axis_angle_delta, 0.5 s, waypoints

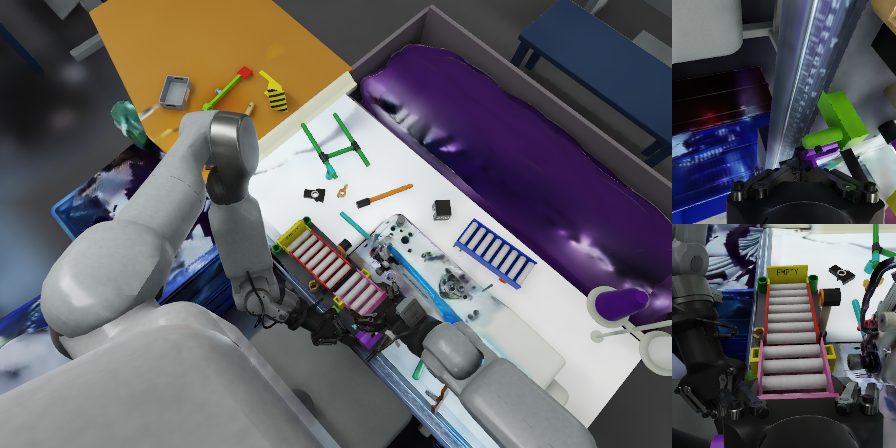R 312 59 88, -2 62 -78, 100 4 0, 80. L 241 -4 -1, 34 -78 -52, 92 16 35, 0. Camera 137 -34 1086, 24 25 -94, 73 -69 0

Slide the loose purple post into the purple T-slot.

right position: 0.1 0.1 0.1; rotation: 0.03 0.66 -0.75 0.4; gripper: 8.9
left position: 0.1 0.0 0.0
